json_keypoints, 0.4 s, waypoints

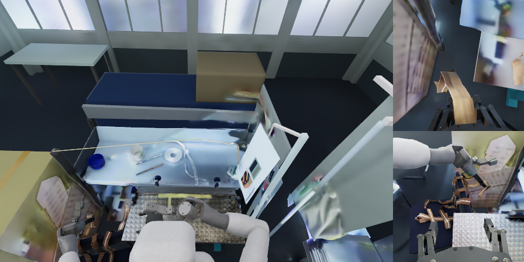R 244 193 197, -5 90 -44, 100 6 0, 71. L 386 627 -170, 57 14 -81, 24 -97 0, 29. Camera -57 -58 1140, 69 -1 -72, 1 -100 2
{"right": {"points": [250.4, 85.2, 249.6, 198.4, 190.2, 197.3, 289.4, 195.6, 197.0]}, "left": {"points": [317.7, 609.6, -73.0, 392.1, 603.0, -170.0, 380.3, 650.4, -170.0]}}

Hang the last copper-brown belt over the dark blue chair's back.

{"right": {"points": [250.3, 85.1, 249.6, 197.9, 190.2, 197.4, 289.8, 195.6, 197.1]}, "left": {"points": [316.3, 602.5, -104.3, 384.6, 609.9, -203.2, 379.6, 629.3, -203.2]}}
